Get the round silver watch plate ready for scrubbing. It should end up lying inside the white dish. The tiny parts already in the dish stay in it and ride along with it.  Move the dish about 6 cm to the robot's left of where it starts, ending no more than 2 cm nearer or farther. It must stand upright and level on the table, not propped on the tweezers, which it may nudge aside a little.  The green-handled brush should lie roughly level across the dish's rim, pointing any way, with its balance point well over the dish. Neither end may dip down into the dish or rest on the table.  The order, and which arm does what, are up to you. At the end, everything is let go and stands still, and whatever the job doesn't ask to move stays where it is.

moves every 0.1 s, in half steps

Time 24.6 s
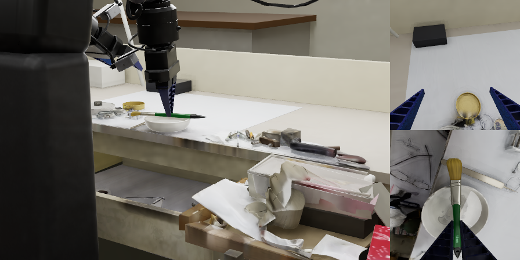C514 R486580602502600510521490597012e526482557 L457560666557557559573498431103e378526574

hold
hold
hold
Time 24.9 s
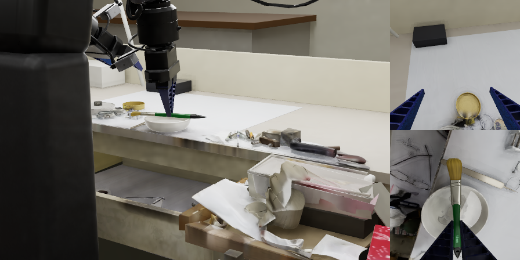C514 R486580602502600510521490597012e526482557 L457560666557557559573498431103e378526574

R502500502500500500538
R502500502500500500538
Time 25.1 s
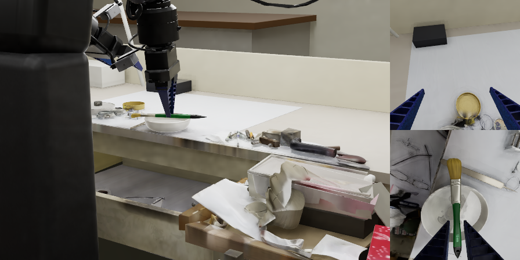C514 R486580602502600510521490597033e526482557 L457560666557557559573498431103e378526574

R500500502500500500526
R500500500500500500507
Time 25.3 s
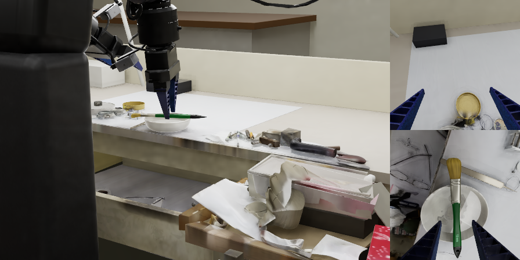C514 R486580602502599510521490597048e526482557 L457560666557557559573498431103e378526574

hold
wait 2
R500482500
